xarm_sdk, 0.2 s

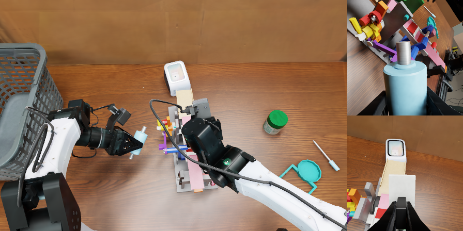R 363 -35 223, 87 6 -49, 14 -98 14, 10. L 302 154 180, 6 -83 -55, -59 -47 65, 38. Camera 20 36 866, 48 0 -88, -2 -100 -1
right.set_servo_cartesian([363.4, -35.4, 223.2, 164.4, -59.3, 21.8])
right.set_gripper_position(85)
left.set_servo_cartesian([301.8, 154.0, 179.9, 130.0, -31.4, -19.3])
left.set_gripper_position(326)

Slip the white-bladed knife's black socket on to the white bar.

right.set_servo_cartesian([341.6, -29.2, 224.7, 168.4, -68.0, 15.5])
right.set_gripper_position(0)
left.set_servo_cartesian([301.8, 154.0, 179.9, 130.0, -31.5, -19.4])
left.set_gripper_position(240)
